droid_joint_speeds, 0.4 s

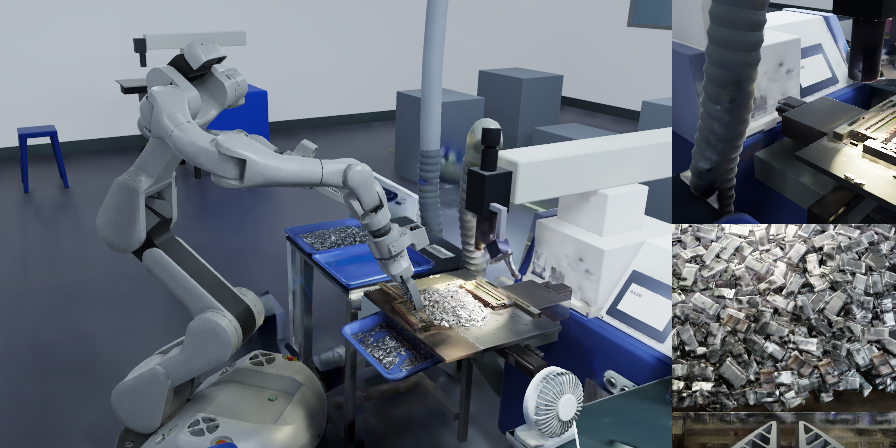R joints 26 -39 -87 -79 79 -56 1, 646 -106 33, 33 28 -90, 65 -76 0, 7. L joints 127 -5 -8 -164 -5 16 -6, 348 261 191, 94 0 -33, 0 -100 -1, 119. Camera 955 -1619 811, -31 89 -34, 94 33 0

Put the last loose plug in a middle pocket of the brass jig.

[0.02, -0.03, 0.01, -0.03, 0.00, -0.01, 0.01, 0.95, 0.00, 0.00, 0.00, 0.00, 0.00, 0.00, 0.00, 0.01]
